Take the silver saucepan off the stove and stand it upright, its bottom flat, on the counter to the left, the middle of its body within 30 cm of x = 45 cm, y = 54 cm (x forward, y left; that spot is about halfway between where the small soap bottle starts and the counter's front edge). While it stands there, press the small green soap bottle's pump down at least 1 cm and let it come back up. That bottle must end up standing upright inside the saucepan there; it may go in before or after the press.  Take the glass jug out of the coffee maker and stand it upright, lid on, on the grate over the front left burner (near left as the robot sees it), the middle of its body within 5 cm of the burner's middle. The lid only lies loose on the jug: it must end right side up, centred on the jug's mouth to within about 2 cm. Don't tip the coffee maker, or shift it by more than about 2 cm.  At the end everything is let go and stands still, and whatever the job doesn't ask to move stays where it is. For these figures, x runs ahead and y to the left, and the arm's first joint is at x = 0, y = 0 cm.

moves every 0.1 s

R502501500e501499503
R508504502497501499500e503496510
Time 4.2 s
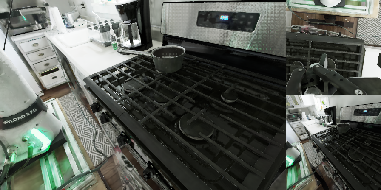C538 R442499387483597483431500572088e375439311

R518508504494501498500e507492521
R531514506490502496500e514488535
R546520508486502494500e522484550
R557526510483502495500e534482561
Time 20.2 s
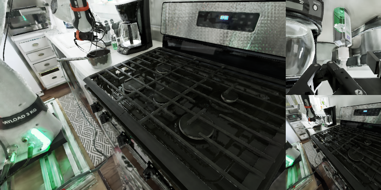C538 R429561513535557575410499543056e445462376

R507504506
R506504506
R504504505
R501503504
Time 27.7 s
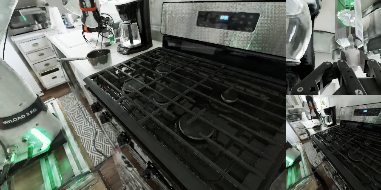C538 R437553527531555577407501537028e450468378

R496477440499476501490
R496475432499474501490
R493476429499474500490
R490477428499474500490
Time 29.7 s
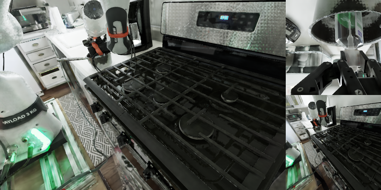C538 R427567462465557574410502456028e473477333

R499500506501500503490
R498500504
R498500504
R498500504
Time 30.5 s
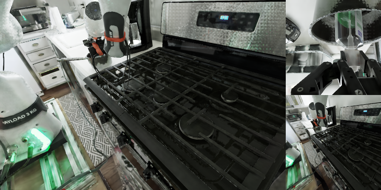C538 R427567462464557574410501456028e474479333

R499500502
hold
hold
hold
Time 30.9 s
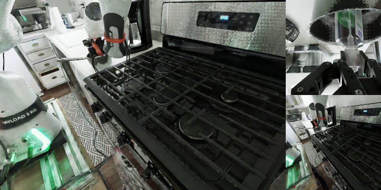C538 R426567463463556574410500456028e475480333

hold
hold
R501500500501500500540
R501499500501500500540
R501499500500500500540
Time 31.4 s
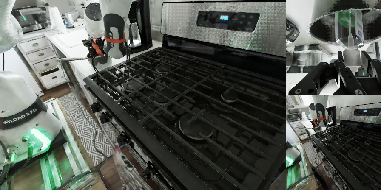C538 R426567463463556574410500456041e475480333

R501498500500500500534
R501487500501499500525
R501477499501499500515
R500458499501498501506
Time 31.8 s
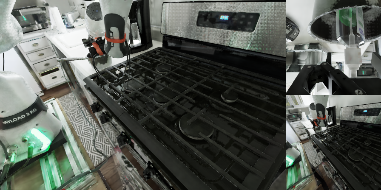C538 R426565464462555575411499455071e474479333

R501442498501497500500
R504439495
R505443492499498497500
R505463490497500497500
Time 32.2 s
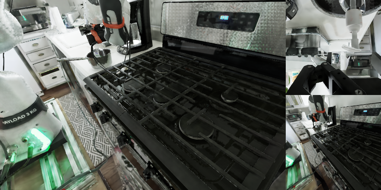C538 R426548465458550576412500452070e470471333

R503480490496501497500e472460501
R502493490495501498500e479471502
R500498490496501499500
R499503488496500499500
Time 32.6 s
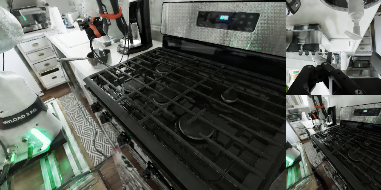C538 R427544465460552576412501452070e466465334

R499503489496500500500
R500503490497501500500
R501502493497501500500
R501500495
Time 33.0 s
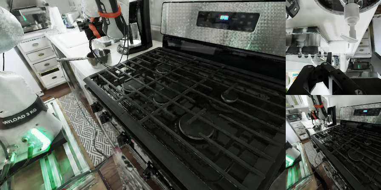C538 R427545463460553574412500452070e465463333

R500499498
hold
R499498502
R499498502
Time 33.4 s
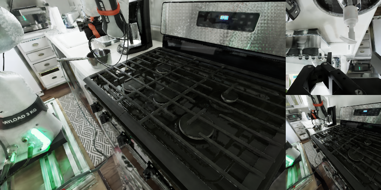C538 R427546462460555574412500453070e464462333

R499498502
R498498502
R499498502
R499498502
R499498502
R499499502
R499499502
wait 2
R500499502501500500460
R500499502501500500460
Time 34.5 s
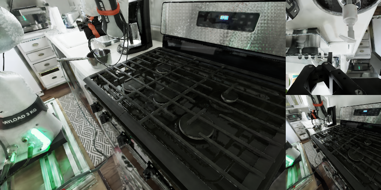C538 R427545462460554574412500452063e464462333

R500500501501500500460
R501500501501500500460
R502500501500500499460
R502501501500500499462
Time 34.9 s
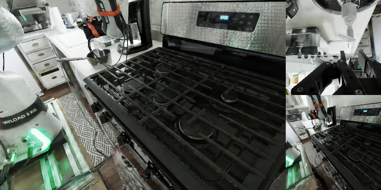C538 R426545462459554574412499452023e464463333

R503501501500500499472
R502501501500500499482
R501506501500500499492
R500511501
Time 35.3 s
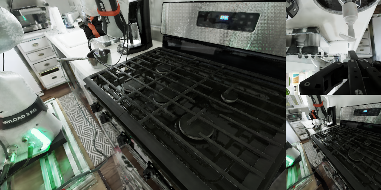C538 R427545463460554574412499453000e464463333

R500516501
R498519500
R497522499
R496523499
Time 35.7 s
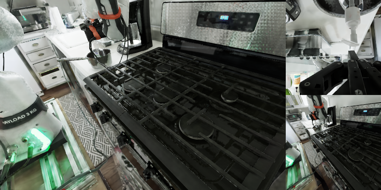C538 R428548463461554575411499454000e466465333

R496521499
R496519498
R496515498
R497513498
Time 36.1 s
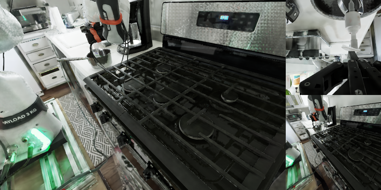C538 R427550463460553575412499453000e468468333

R498513498
R499514497
R499514497
R499512498
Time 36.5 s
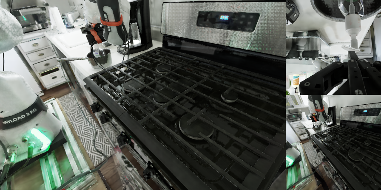C538 R427551463460553575412500453000e469469333

R498509498
R498505499
R499502499
hold
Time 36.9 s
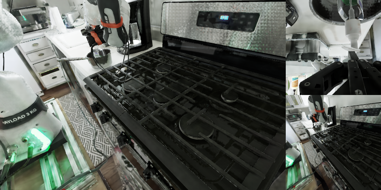C538 R427553463460554574412500452000e469469334

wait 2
R500490499
R500481499
R505469501500501500500
R509458501500503500500
R530464506499508500500
R548474510498512500500
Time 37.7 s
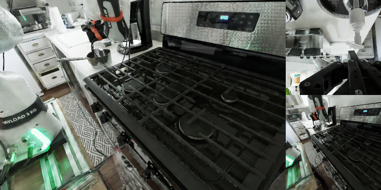C538 R430548465462554576411502454000e467466334

R561481514498515501500
R569485518498518502500
R571487520499519503500
R570489523499520503500
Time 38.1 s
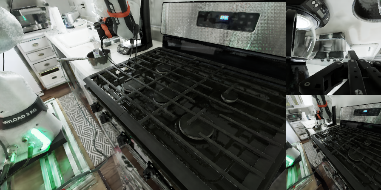C538 R450549468475556579405502469000e466465333

R568490525500521503500
R567490527500522503500
R558489526500520503500
R551488524501518504500
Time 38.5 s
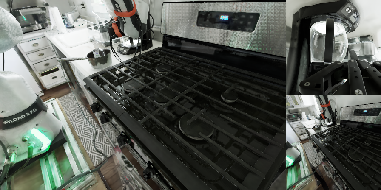C538 R469551473492558581401504487000e467466335

R533486518502512504500
R519485514502508505500
R508484510503505505500
R504485508503504505500
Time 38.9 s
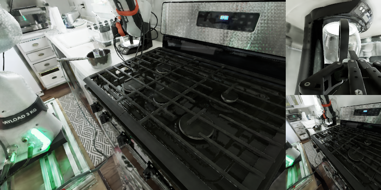C538 R475552475497558581400504493000e467466336

R503484507503503505500
R502484507503503505500
R501485506503502504500
R499487505502501503500
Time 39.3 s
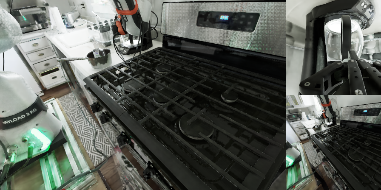C538 R476549477498557582400501497000e467466337

R498491502
R498495500
R499498498
R499499498
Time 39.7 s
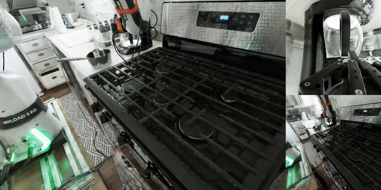C538 R476548478497556583400500497000e467466337

hold
hold
R501501498
R501501498
R501501498
R501501498
R501501498
R501501498
R501501498
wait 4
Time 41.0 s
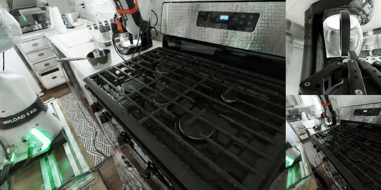C538 R476547477497556583400499497000e467466337

R500505507500500499540
R500510514500500499540
R501515523500500499540
R501519532501500499533
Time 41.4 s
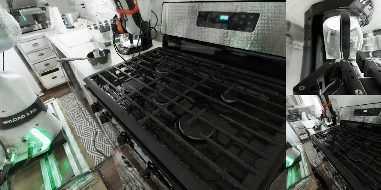C538 R476549479497557582400500496026e467467338

R502522540501500500524
R501524544502500501514
R501527547502500501505
R501529548
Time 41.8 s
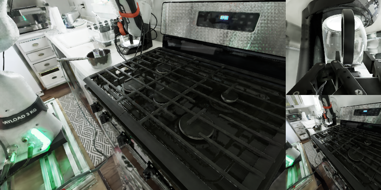C538 R475553486497557582400501496045e468470345

R501529544
R501528540e515541526
R502522530e513534517
R502519520
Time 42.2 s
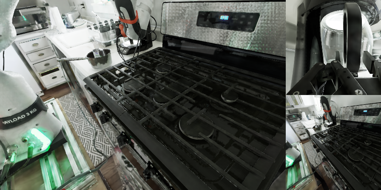C538 R475557496497556583400500496045e470477353

R502517512
R502514509
R501512508
R500512508
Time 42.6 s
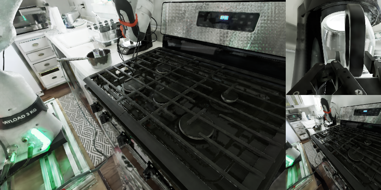C538 R476559497497556583400500496045e471479353

R499511507
R498508507
R498504505
R500500503
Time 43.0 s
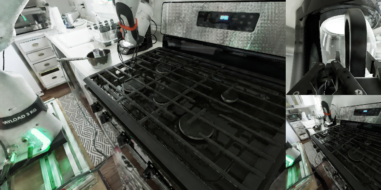C538 R475562499496556583400500496045e472482354

R501497501
R501496500
R500496499
R499497498
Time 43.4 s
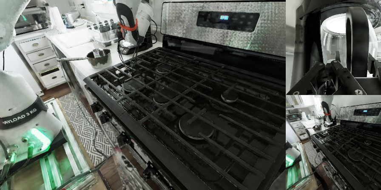C538 R476561499497555583400500496045e473483354

R499498498
R499499497
R500500497
R500500497
R500500497
R500500497500501500460e502501494
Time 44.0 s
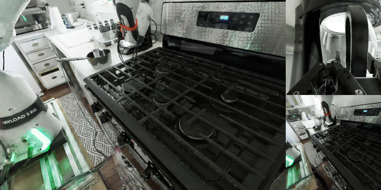C538 R476561500497555583400500496044e473483354

R500500497500501500460e502501494
R499500497500500500460
R498501497500500500468
R499502498500500500478
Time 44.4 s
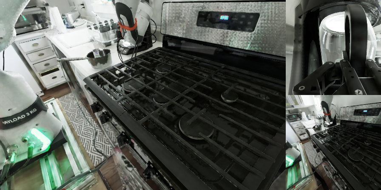C538 R475561499497555583400500496021e473482353

R502501498500500500480
R501499497500500500480
R500497496500500500480
R495497486500499500490
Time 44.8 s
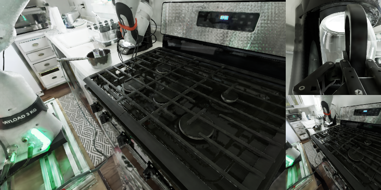C538 R475561499497555583400500496021e473482352

R489497477500498500490
R484497467500497501490
R480497461500497501490
R478497458500496502490
